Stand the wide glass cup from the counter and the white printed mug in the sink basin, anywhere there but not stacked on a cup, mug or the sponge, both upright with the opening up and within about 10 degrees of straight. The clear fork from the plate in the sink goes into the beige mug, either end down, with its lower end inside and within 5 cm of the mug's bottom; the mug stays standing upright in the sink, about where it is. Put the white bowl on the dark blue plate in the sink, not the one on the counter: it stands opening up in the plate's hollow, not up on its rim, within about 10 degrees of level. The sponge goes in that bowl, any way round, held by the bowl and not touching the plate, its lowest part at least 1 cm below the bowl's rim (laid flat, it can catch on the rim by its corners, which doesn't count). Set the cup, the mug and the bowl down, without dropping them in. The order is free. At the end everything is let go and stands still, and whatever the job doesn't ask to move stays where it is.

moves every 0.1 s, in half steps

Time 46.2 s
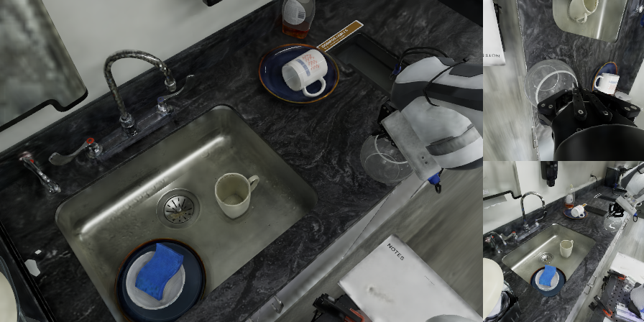C559 R577684378468587537444451567005e574563260

R495496504
R495498504
R497498503
hold
hold
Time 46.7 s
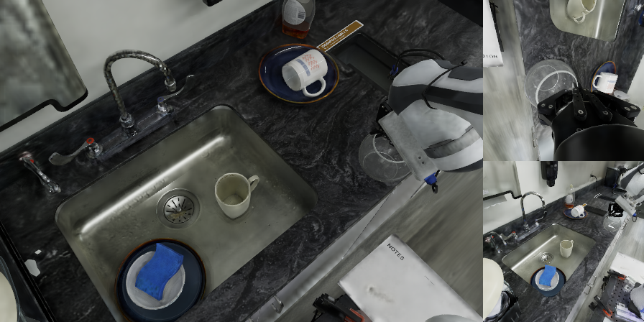C559 R576684379468586539445450567005e576563259

hold
hold
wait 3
R478480505
R454460512
R403442524
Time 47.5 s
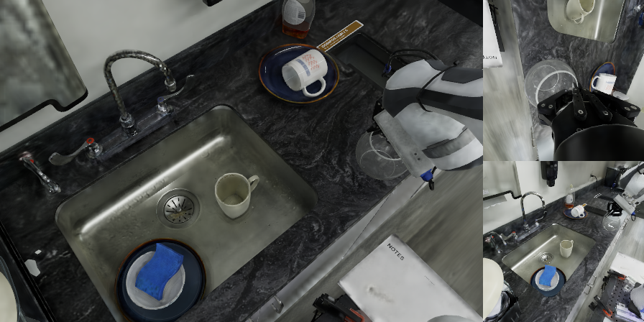C559 R572681380469587538445451567005e576563258

R363432532
R335438536501498502495
R325450537498494501495
R324466540497490499495
R326480545497486497495
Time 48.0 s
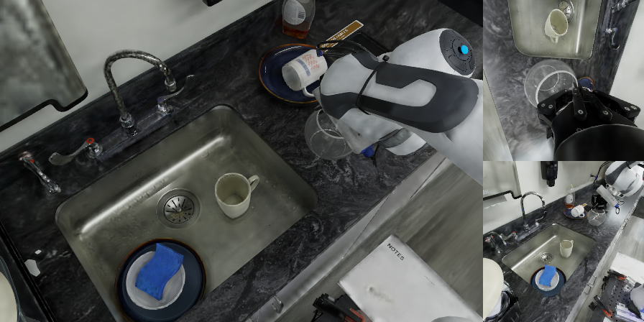C559 R540669386465585539443448563005e570563258

R323500550496482495495
R320516553494480495495
R316536555494478494495
R317552557493474492495
R320580555495472491495
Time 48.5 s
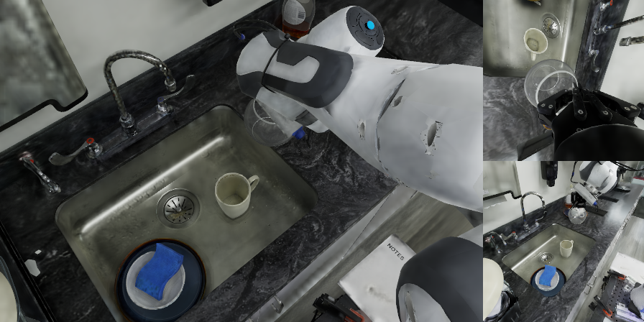C559 R505669393460585535436447556005e549565267

R327604555495472491495
R346640552496472493495
R365666550494472494495
R400696543492474496495
R428714539493476498495e411626618
